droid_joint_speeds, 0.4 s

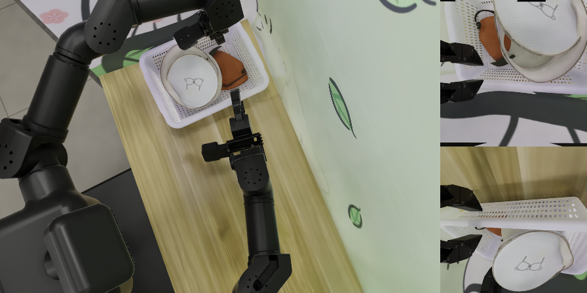R joints -80 -10 106 -72 19 -6 14, 508 240 93, 30 76 -57, 1 60 80, 48. L joints -114 38 -129 -51 -45 -73 -32, 534 443 151, 15 23 -96, 0 97 23, 29. Camera 316 -38 1243, 7 14 -99, 90 -44 0

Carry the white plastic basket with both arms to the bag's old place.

[0.01, 0.00, 0.00, -0.01, 0.01, 0.02, -0.01, 1.00, 0.00, 0.00, 0.00, 0.00, 0.00, 0.00, 0.00, 0.73]
